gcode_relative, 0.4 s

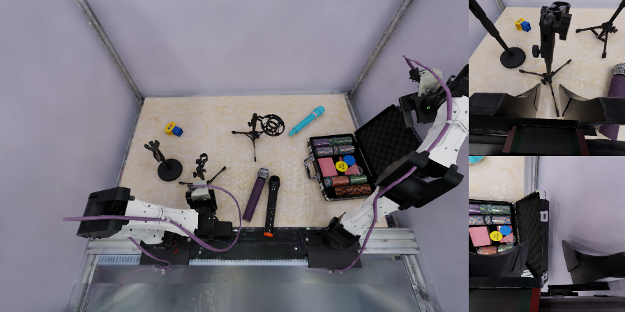R 356 -582 274, 58 -21 -79, 10 -94 33, 74. L 156 165 103, 94 11 -31, 11 -99 -1, 45. Camera -109 18 862, 49 4 -87, 1 -100 -4

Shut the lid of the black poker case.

T1 G91 G1 X0.0 Y-3.2 Z-42.9 A0.2 B0.3 C0.0 S73.1
T2 G91 G1 X22.6 Y2.5 Z-8.6 A0.3 B-3.0 C-0.3 S43.7
